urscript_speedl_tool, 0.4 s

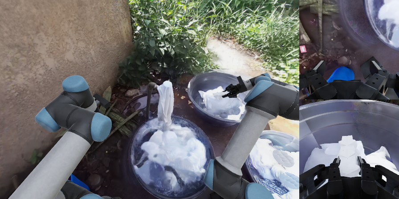R 570 838 779, -77 64 9, 13 0 99, 30. L -270 609 354, 0 100 -4, 79 -2 -61, 85. Camera 1026, -2 75 66, 100 3 0

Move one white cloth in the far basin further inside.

speedl(in_tool([-0.005, -0.008, 0.004, 0.00, 0.00, 0.00]), a=5) # right
rq_move(254) # right
speedl(in_tool([0.000, 0.000, 0.000, 0.00, 0.00, 0.00]), a=5) # left
rq_move(0) # left
